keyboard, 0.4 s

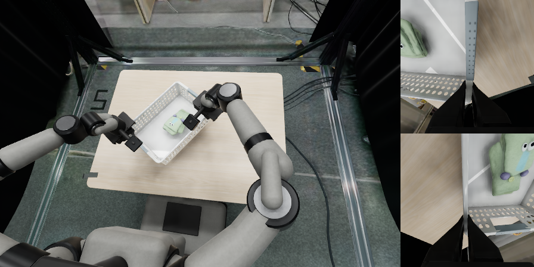R -36 691 355, -8 99 8, -72 -11 68, 6. L -333 688 284, 7 99 8, -68 11 -72, 10. Base. Camera 801, -9 92 37, 100 10 0

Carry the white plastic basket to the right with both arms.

R> d46 s37 e10 x6 L> d39 w14 e10 x10 B 0 0 0.2
